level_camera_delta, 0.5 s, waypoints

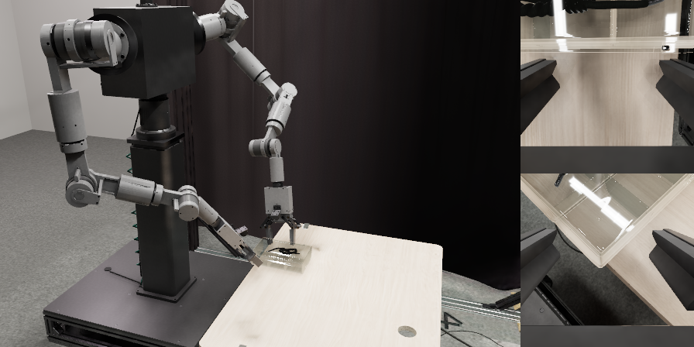R -19 830 1446, 58 77 26, 41 0 -91, 68. L 76 834 1552, 6 96 -28, -93 16 34, 72. Camera 860, 0 34 94, 100 0 0

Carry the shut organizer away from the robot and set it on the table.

R503501509500499500502 L497502495500500501501
